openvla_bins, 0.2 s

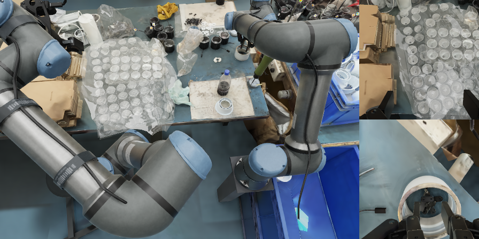R 378 -417 1227, 1 47 88, 77 56 -31, 30. L -383 -228 721, -3 -3 100, 100 -9 3, 88. Camera 961, -1 -46 -89

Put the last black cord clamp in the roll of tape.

128 125 120 128 128 128 85 128 128 128 128 128 128 255
